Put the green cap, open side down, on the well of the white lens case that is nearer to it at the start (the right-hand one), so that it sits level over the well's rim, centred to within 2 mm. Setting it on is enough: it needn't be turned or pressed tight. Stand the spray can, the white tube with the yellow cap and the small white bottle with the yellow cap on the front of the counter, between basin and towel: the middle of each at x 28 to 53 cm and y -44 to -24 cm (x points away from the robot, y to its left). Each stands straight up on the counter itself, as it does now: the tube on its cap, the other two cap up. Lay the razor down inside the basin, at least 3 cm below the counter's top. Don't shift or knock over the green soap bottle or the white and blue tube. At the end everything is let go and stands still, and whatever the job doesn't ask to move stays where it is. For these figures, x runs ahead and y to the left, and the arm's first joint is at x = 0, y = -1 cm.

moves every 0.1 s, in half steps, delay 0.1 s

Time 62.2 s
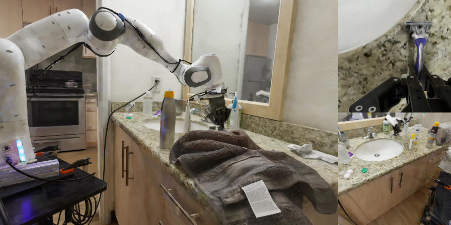C509 R564555488524596512586473543012e437460452

R498496502500500500489
R498496500500500500489
R498496502500500500489
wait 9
R498474500
R496450501
R472440514498500502490
R447440526497500507490
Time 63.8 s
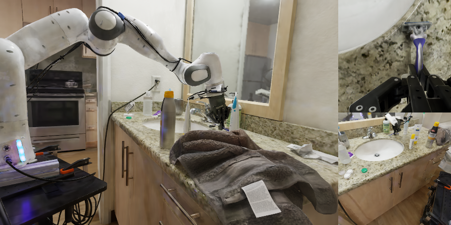C509 R564552489525596513586472543011e436459452

R444458521495500507490
R429476523493502507490
R420490520491504507490
R410496520489506508490
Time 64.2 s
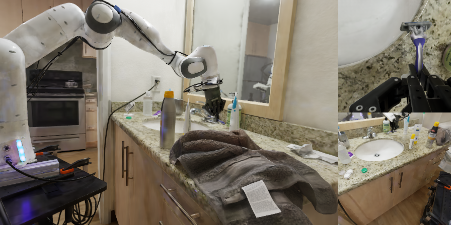C509 R558546496523596515585473544011e432453454

R425496511491506505490
R425502513491506505490
R425508513491504505490
R422514516490504503490
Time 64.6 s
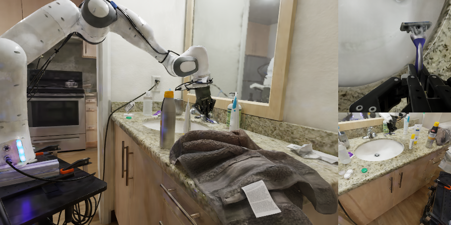C509 R545547504518598513587478545011e426447457

R437512510490504502490
R441524509490506502490
R445536508490506502490
R443548511490506502490
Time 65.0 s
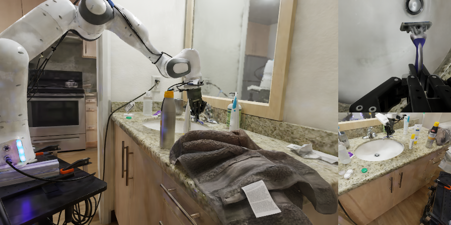C509 R536550509514598511587482545011e423445460

R458540502490504500490
R462546506492504499490
R467554507492504501490
R465566509492504501490
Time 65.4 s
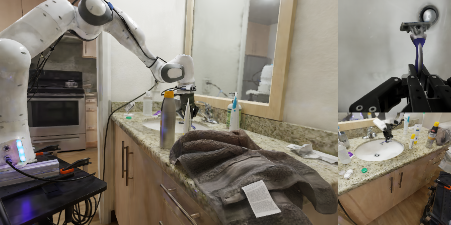C509 R527557513511599509588486546011e420445463

R477560510492504499490
R478566517494504499490
R477570524494504499490
R474578530494504501490
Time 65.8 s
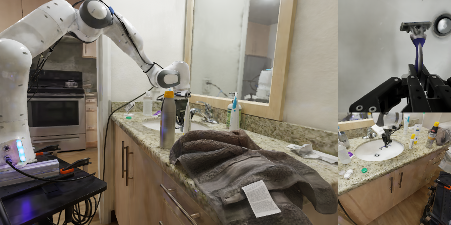C509 R520565515508599507588490546011e419447465

R487560522494504499490
R496556537494504499490
R506552552494504499490
R512544555496504499490
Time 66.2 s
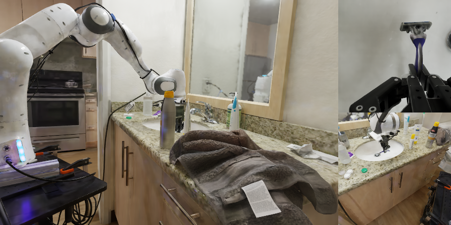C509 R514574520505600505588493546011e419451469

R517548556494504501490
R519548548494504503490
R524544541494504503490
R526544526494504501490
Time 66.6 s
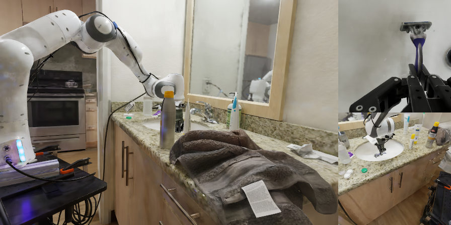C509 R513580529504600505589494546011e421459472

R524544514494504499490
R523542505496504499490
R522536499
R520532497
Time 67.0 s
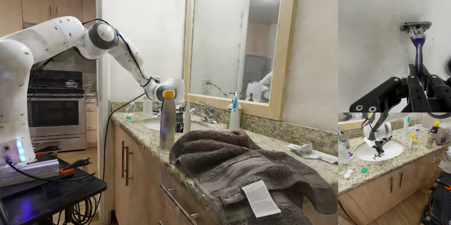C509 R514585531504600504589495546011e422464474

R522528497
R520528497
R520528497
R518522497
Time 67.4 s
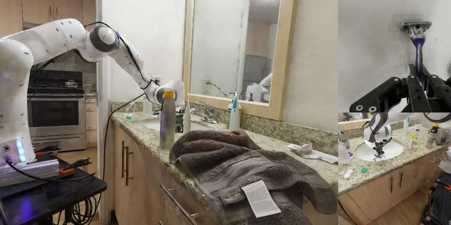C509 R514588531503600503589496546011e422467474

R518518499
R518512501
R520510501
R518510499
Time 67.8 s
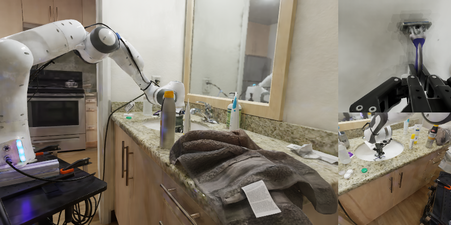C509 R514589531503600503589496546011e423468474

R518510499
R516510498
R512508498
R508504499
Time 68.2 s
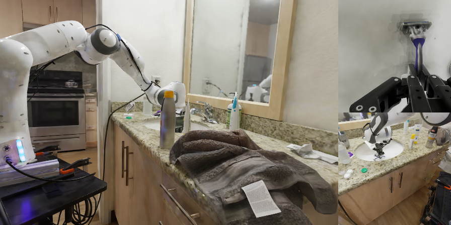C509 R516590531504600503589495545011e423469474

hold
hold
R496498501
R496498499
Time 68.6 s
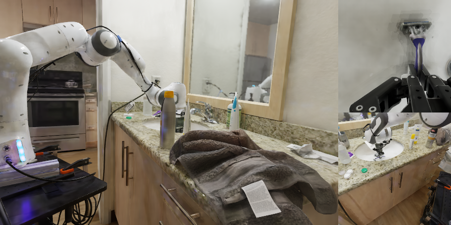C509 R517590531505600503589495545011e424470474

R495498497
R497498496
R497498496
R497498496
R497498496
R495498497
R497498496
R497498496
R498498498
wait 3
R498498498498500500521
R498498498498500500521
R500498498500500500520
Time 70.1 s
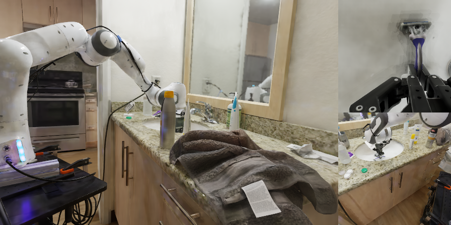C509 R517591531504600503589495545016e424470474

R500496500500500500511
hold
hold
hold
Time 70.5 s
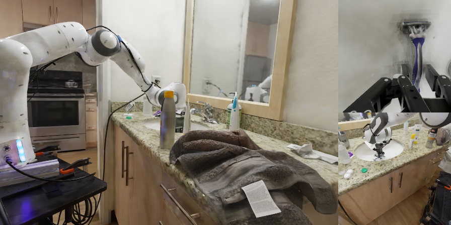C509 R517590531504600503589495545032e424470473

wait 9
R498478498
R496454499
R476440502500496500500
R454434505500492502500
